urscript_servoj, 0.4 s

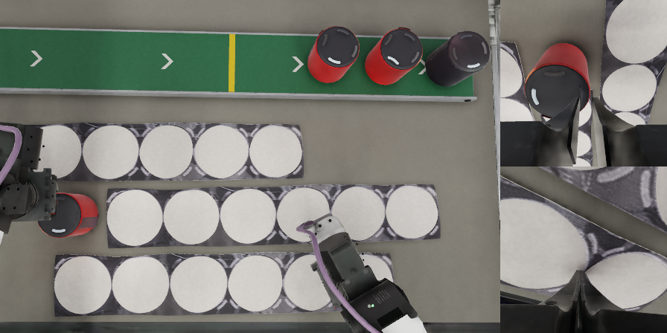R joints 29 77 36 -39 3 3, 167 -215 16, 14 5 -99, 45 -89 2, 0. L joints -5 99 84 -74 -20 -96, 324 307 130, 3 34 -94, 100 2 4, 15. Camera 303 -12 878, 10 -3 -99, 1 -100 3
servoj([0.5147, 1.3461, 0.6198, -0.6788, 0.0455, 0.0461]) # right
rq_move(255) # right
servoj([-0.0812, 1.7229, 1.4656, -1.2915, -0.3526, -1.6730]) # left
rq_move(212) # left

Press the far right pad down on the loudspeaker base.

servoj([0.5200, 1.3583, 0.5969, -0.6364, 0.0355, 0.0503]) # right
servoj([-0.0808, 1.7421, 1.4881, -1.2996, -0.3533, -1.6726]) # left
rq_move(213) # left
